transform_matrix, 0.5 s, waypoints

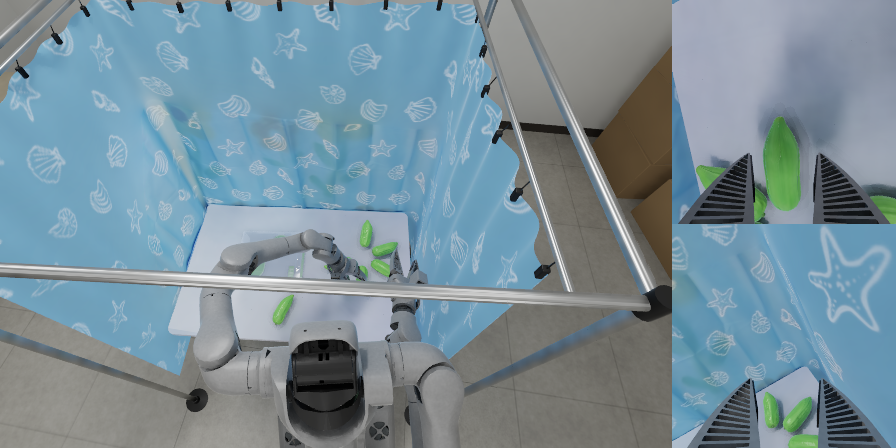R 399 -277 344, 91 -21 -37, -37 -83 -42, 71. L 449 -122 66, 2 -38 -93, 22 90 -36, 69. Camera -143 -28 1417, 55 -1 -84, -6 -100 -2
right matrix: 0.216 -0.366 0.905 0.399 -0.510 -0.833 -0.215 -0.277 0.833 -0.415 -0.366 0.344; gripper: 0.071
left matrix: -0.974 0.223 0.025 0.449 0.198 0.905 -0.377 -0.122 -0.106 -0.363 -0.926 0.066; gripper: 0.069

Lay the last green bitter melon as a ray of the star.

right matrix: 0.216 -0.365 0.906 0.399 -0.511 -0.833 -0.214 -0.277 0.832 -0.416 -0.366 0.344; gripper: 0.072
left matrix: -0.935 0.352 0.030 0.421 0.316 0.871 -0.375 0.031 -0.159 -0.341 -0.926 0.091; gripper: 0.070
